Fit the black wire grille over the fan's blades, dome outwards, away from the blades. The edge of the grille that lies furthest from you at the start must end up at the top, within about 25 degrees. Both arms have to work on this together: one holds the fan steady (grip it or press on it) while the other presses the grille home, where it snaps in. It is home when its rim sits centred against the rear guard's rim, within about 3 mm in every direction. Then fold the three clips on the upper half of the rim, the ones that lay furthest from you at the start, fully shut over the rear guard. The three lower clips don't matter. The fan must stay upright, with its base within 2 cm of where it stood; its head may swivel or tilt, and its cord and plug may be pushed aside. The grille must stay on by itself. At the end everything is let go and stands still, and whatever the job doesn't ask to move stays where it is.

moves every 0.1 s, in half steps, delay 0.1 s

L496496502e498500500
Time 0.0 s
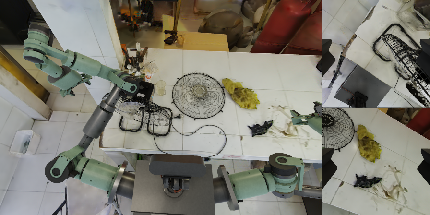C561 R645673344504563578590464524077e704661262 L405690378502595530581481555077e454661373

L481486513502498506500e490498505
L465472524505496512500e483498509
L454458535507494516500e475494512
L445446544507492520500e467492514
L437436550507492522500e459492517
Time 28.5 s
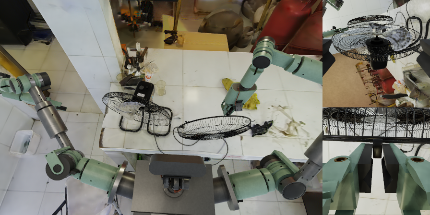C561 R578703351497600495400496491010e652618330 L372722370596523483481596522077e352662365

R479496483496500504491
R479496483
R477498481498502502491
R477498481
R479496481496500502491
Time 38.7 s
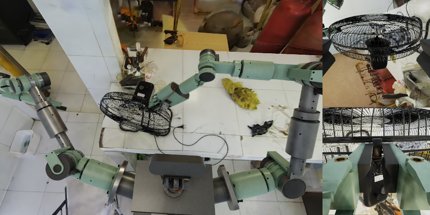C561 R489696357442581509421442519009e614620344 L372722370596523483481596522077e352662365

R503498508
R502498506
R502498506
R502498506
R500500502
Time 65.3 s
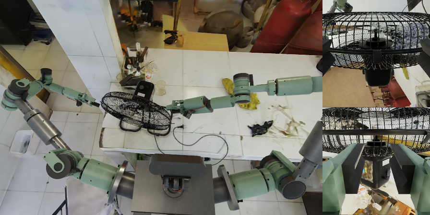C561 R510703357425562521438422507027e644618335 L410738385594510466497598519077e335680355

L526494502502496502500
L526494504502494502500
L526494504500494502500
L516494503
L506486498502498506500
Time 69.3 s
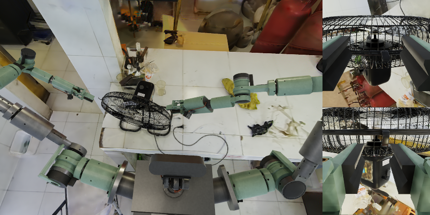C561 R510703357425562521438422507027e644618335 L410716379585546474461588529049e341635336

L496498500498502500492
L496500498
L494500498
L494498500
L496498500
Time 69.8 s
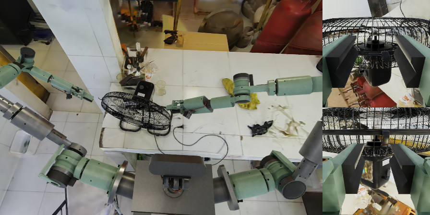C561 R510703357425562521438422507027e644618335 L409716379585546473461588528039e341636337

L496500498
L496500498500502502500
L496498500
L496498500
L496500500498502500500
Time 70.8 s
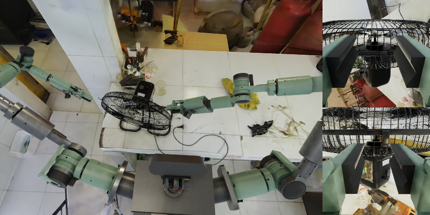C561 R510703357425562521438422507027e643617335 L407715379584546471461588529039e340637338

R484500501500502494492 L516516499498500494488
R482502501498502494484 L516518499498500494477
R482504501498502494492 L516518499498502494488
R480504501498500494486 L518520501498502494480
R482502501498500494492 L516520501498500496488
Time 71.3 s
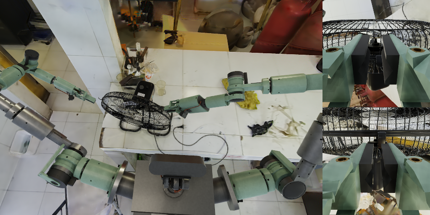C561 R506704357428566521434425509005e637616335 L411720378585542469465590527009e339641340

R486504503 L513510511498500498495
R490506503 L509500521
R494506502 L508496524
R494506502 L510496523
R494508502 L510496525
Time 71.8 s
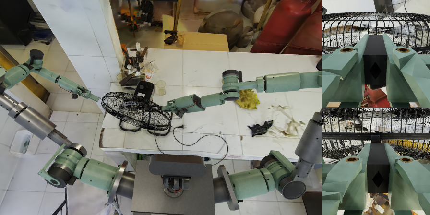C561 R503705358430568521432427509000e633616337 L414721382586540469467591526000e339645344

R494508502 L508498524e519498523
R496504502 L511502515e521494521
L517504511
R498502500 L512504505
R496504502e490494495 L508504499
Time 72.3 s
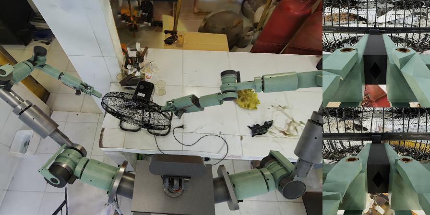C561 R501706358430568521432427509000e631615337 L417721387586540469467591526000e343645349

R494506502 L508504497
R494506502 L508502499
R494506502 L508502497
R494506502 L510502497
R496504502 L506502500e510494505
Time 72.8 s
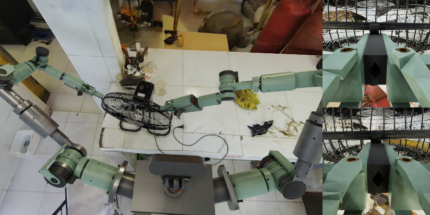C561 R500707360430568521432427510000e629615337 L419722387586541469467591526000e343645349

Le508494505
R502500504 L500500504
R505498508 L501498508
R508492507 L497494512
R512488507 L491492515
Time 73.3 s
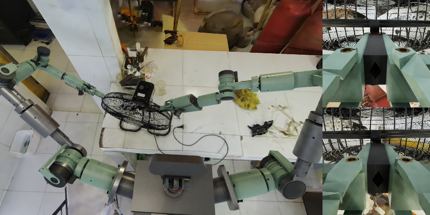C561 R501707360430568521432427510000e630616337 L419721389586540469467591526000e345645350

R516486501 L483492511
R518484493 L478492507
R517482491 L476490506
R512486495 L484492503
R510488495500502500515 L484494503500500500514e506496504
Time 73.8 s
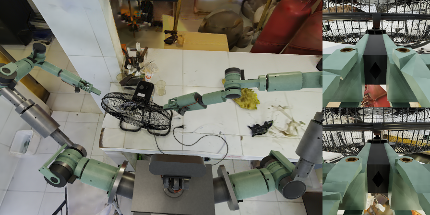C561 R505704360430568521432427510000e636616337 L415719391586540469467591526000e345645351

R512488493500500500515 L480492505500500500512e508496505
R510490495500500500514 L484494503500500500512
R510490495500500500518 L486494501500500500517
R510490495500500500516 L484492503500500500515
R508490495500500500512 L484494503500500500512
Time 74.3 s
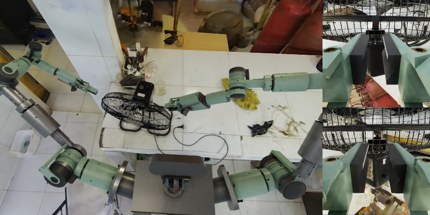C561 R508701358430568521432427510023e639616335 L411717391586540469467591526018e345645351

R504496498 L492498503
R504496498500500500516 L492496503500500500516
R508494495500500500516 L488494501500500500516
R508492495500500500512 L488496501500500500512
R506494498 L490496503
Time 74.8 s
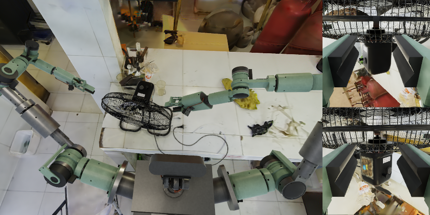C561 R509699357430568521432427510043e642616334 L408716392586540469467591526037e345646351

R504496498 L492496503e508498507
R504496498500500500516 Le510496507
R504494498500500500516
R504494498500500500512
R504496498
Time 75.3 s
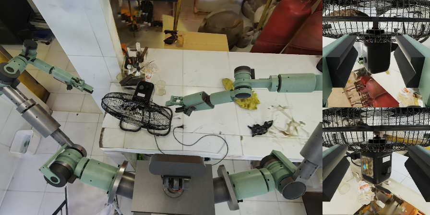C561 R511697357430568521432427510059e644616333 L406715392586540469467591526038e345645351

R504496498
R504496498
R504498498
R502498498500500500516
R502496498500500500516
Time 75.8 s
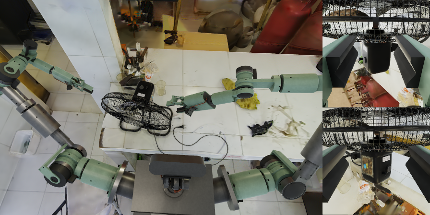C561 R512697356430568521432427510061e645616332 L406715392586540469467591526038e345645351

R504496498500500500513
R504498500
R502498500
R502496498
R502496498
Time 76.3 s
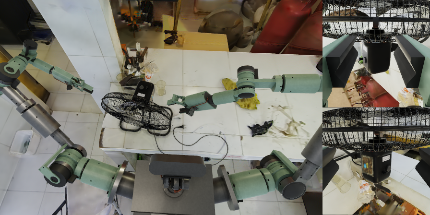C561 R513696356430568521432427510075e646616332 L406715392586540469467591526038e345645351

R502498498
R504498498
R504496498
R500498500
hold
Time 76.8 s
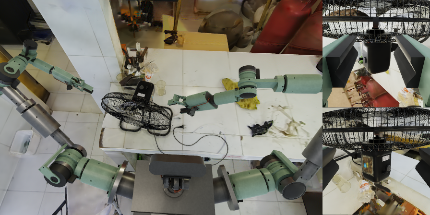C561 R513695355430568521432427510075e647616331 L406715392586540469467591526038e345645351

hold
hold
R492508503500500500482 L508504495500500500492
R484516503500500500482 L518508493500500498492
R484516503500500500486 L516508493500500498493
R484516503502500500484 L514508493500500500489
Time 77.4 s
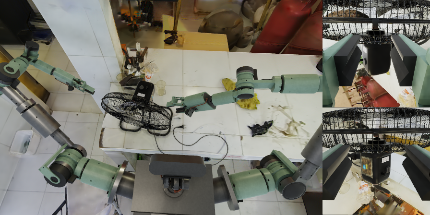C561 R511697355430568521432427510053e644616332 L408717391586540469467591526030e345645351

R482518505502500500486 L517508491500500500490
R484516503500500500489 L516506493502500500493
R486514503500500500484 L514506493502500500491
R486514503500498500484 L514506493500500500492
R486514503500498500488 L512506495500500500494
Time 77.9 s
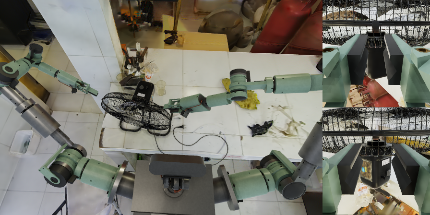C561 R507701356430568521432427509016e638615333 L412719389586540469467591526009e346644350

R488512503 L510504495
R490510503500500500484 L510504495500498500491
R490510503500500500483 L510504495500498500491
R492510501500500500492 L508504495
R492508501 L508504495
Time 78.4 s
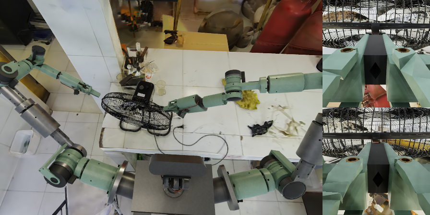C561 R504703357429568521432427508000e635614335 L415720388587540470467591526000e346643350

R492506503 L508504497
R494506502 L506502498
R496506500 L504502498
R496504502 L504502500
R496504502 L506502500
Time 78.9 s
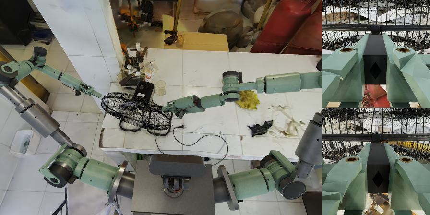C561 R503705357429568521432427509000e632614335 L416721387587540470467591526000e346642350

R494504502 L506502498
R496504502 L506502498
R496504500 L504502500
R496504502 L504502500
R496504502 L504502498
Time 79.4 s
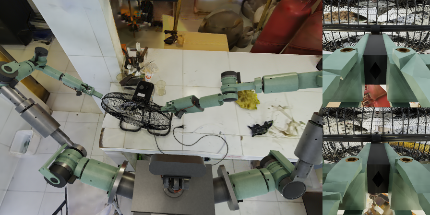C561 R501706358429568521432427508000e630614336 L418721387587540470467591526000e346642350

R498504502 L504502498
R498504500 L504502500
hold
R496502502 L504500500
R496502502 L504500498
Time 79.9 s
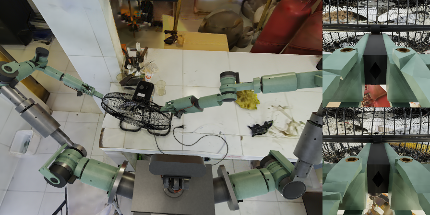C561 R501707358429568521432427509000e629614336 L419722387587540470467591526000e347642350

R496502500 L504502498
R496504500 L504502500
R496504502 L506502500
R498502502 L506500500
hold
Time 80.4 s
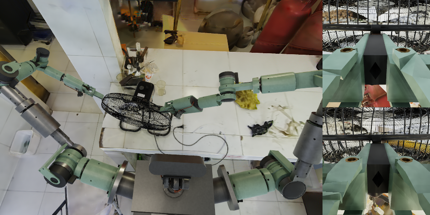C561 R500707358429568521432427509000e629614336 L419722387586541470467590527000e347642350

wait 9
R498502502
R498502502
hold
R500498502 L500498500
R504496500 L496498502
R504496500 L498498504
R504496498 L496496502
R506496496 L494498500
R504496498 L494498500
R504496498 L494498500
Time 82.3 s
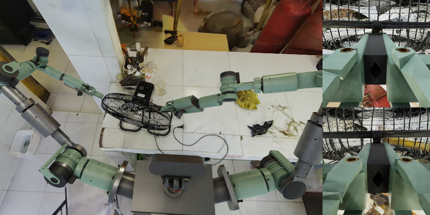C561 R501706358429568521432427509000e630614336 L418721387587540470468591527000e347642350

R502498496 L496500496
R500500496 L498500494
hold
R498502500 L502500500
R496502500 L504502500
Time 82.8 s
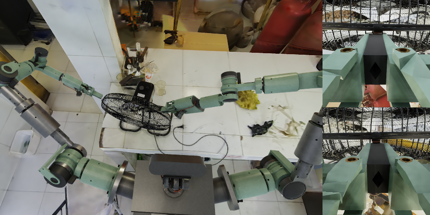C561 R502706357429568521433427509000e631614335 L418721386587540470467591526000e346642350

R496504500 L504502498
R498504502
R498502502 L502502500
R496502500 L504502500
R496504500 L506502500
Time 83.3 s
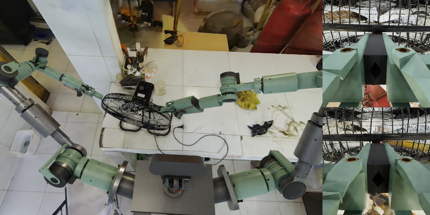C561 R501706357429568521432427509000e630614335 L418722386587540470467591526000e346642350

hold
R498502502 L502502500
R496502502 L504502498
R496504502 L506502498
hold
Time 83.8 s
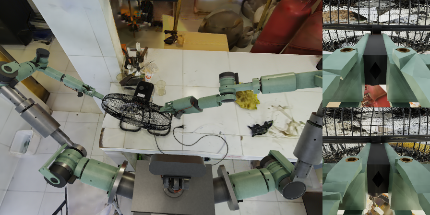C561 R500707357429568521432427509000e629614335 L419723386586540470467591526000e347642350

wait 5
L504500500
L504500498
L504500498
L506500500
L504500500
L504500500
L504498500
L504498500
L504500500
L504500500
L504498500
L504498500
hold
L504500500
L504500500
L504498500
L502498504
L498498506
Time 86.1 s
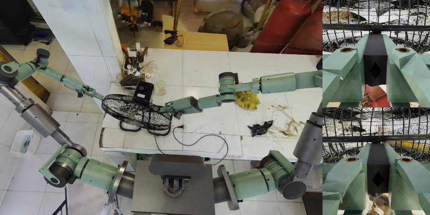C561 R500707357429568521432427508000e628614336 L419723385586541470467590527000e347642350

L500498504
L500498504
L498496504
L496496504
L496498504
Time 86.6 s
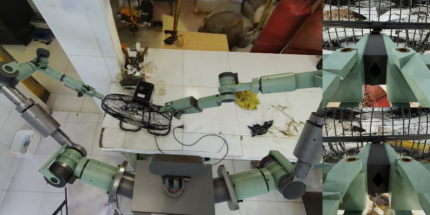C561 R500707357429568521432427509000e628614336 L419722386587540470467591527000e347642350

L498498502
L498498502
L498498502
L498498502
L496498502
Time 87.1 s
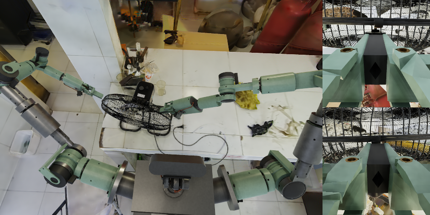C561 R500707357429568521432427509000e628614336 L418722387587540470467591527000e347642350

L496498502
L498498502
L498500502
L496500504
L496498502
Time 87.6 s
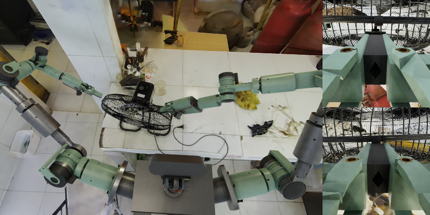C561 R500707357429568521432427509000e628614336 L417721388587540470467591527000e347642351

L498498502
hold
hold
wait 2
R502498502 L488496503500500498514
R504496506 L476494504500500498513
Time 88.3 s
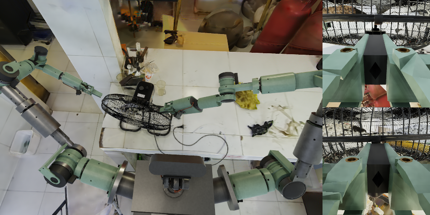C561 R500707357429568521432427509000e629614336 L416721388587540470468591527000e346643351

R504496506 L478496503500500498513
R506494504 L480494503502500498518
R510490503 L476494504502500498515
R508492503 L480494503500500498511
R512490497502500500514 L482496503500500498517
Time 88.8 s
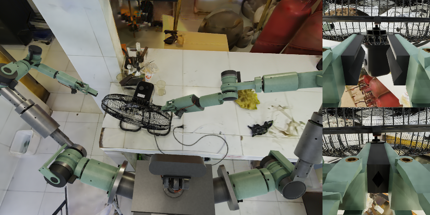C561 R502706359429568521432427509000e632615336 L411719390588538470470591527024e344645350

R520488493504500498507 L480496503502500498515
R519486491504500498506 L480496503502500498511
R514488493 L486496503
R512490495502500500517 L494498500
R512488493500500500519
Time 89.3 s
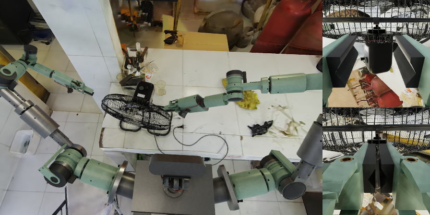C561 R506703357430568523432427507008e636614333 L406718390588537471471592528038e342647350

R512488493500500500514
R510490495500500500520
R510490495500500500518
R508492495500500500513
R508492495
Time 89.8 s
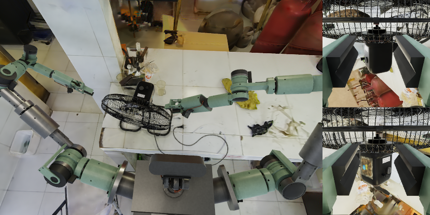C561 R509700356430568523431428507038e640614331 L406718390588537471471592528038e342647350

R508494495500500500519
R506494496500500500519
R506494498500500500514
R504494498
R504496498
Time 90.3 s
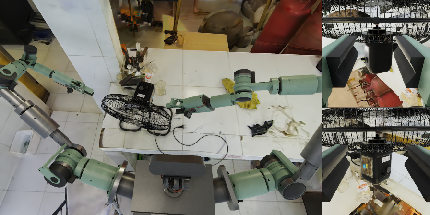C561 R511698355430568523431428507057e642614330 L406718390588537471471592528038e342647350

R504496498
R504498498
R502498498500500500518
R502496498500500500518
R504496498500500500514
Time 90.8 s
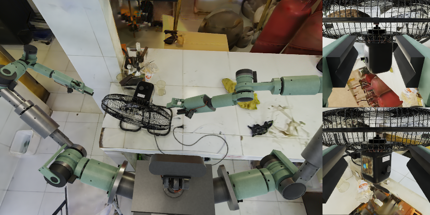C561 R512697354430568522431428507066e644614330 L406718390588537471471592528038e342647350

R504498500
R502498500
R502498498
R502498498
R504496498
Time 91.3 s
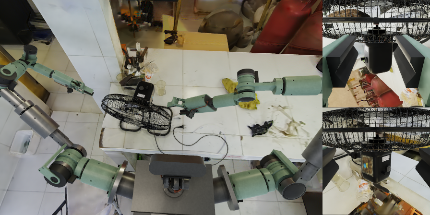C561 R513696354430568522431428507075e645614329 L406718390588537471471592528038e342647350

R504496498
hold
R502498498
hold
hold
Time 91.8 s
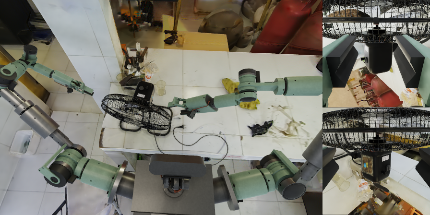C561 R513696353430568522431428507075e646614329 L406718390588537471471592528038e343647350

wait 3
L504496500e504496504
L518484497500504504500e518480507
L536470494501510508500e539458510
L550456491501512512500e559436508
L561446484501512518500e576416499
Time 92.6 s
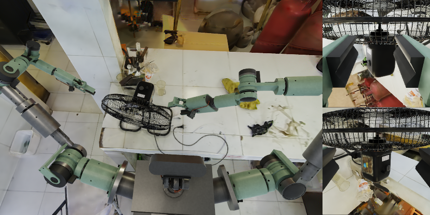C561 R513696353430568523431428507075e646614329 L411714389585541467468590529038e349640350

L571438475503512522500e593400488
L574434467506512526500e611392475
L576432461506510530500e626388458
L573436453508508534500e636392439
L569444448510504535500e645400419
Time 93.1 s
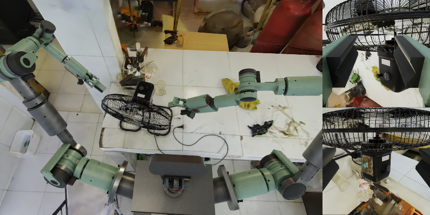C561 R513696353430568523431428507075e646614329 L430697380570560460452580536038e376615344

L563450446512498535500e648412400
L555458444514494535500e649428384
L547464447518490533500e644450377
L539470449520486533500e640468369
L533478454520484529500e632488371
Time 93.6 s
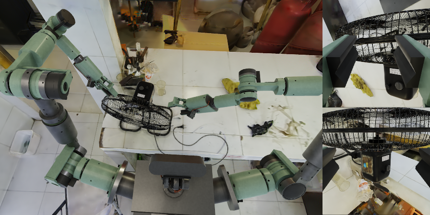C561 R513696353430568523431428507075e646614329 L446685364546585474425553541038e417596313

L526484462520482525500e619506380
L518488469519482521500e603516391
L512492475519484517500e586524406
L509494481517486513500e567526426
L505496488513490511500e549522447
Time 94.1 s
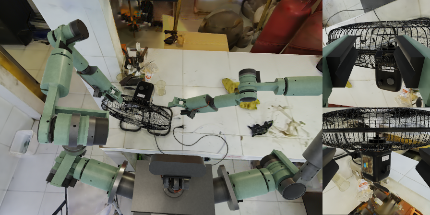C561 R513696353430568523431428507075e646614329 L450682357533594494413533536038e441598289

L504498494506494506500e528514472
Le509506491
hold
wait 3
L505510508
L509518513
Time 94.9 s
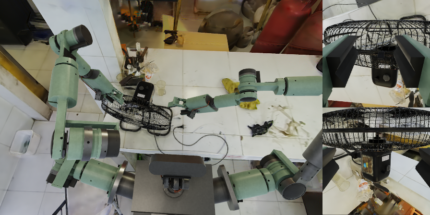C561 R513696353430568523431428507075e646614329 L451682356530595500410528534038e448600283

L511520513
L511518513
L511516511e490496507
L506510508e486492501
L506508506
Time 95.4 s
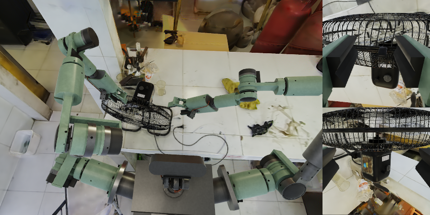C561 R513696353430568523431428507075e646614329 L454687359530595500410529534038e449601286

L506512508
L506512508
L506510506
L506508506
L506508506e490494503
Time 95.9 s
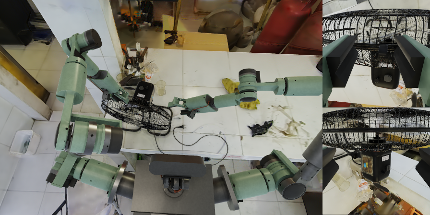C561 R513696353430568523431428507075e646614329 L455689361530595500410529533038e448600287

L504508506e488494501
L502506502
L504502500
L508502499
L508502499
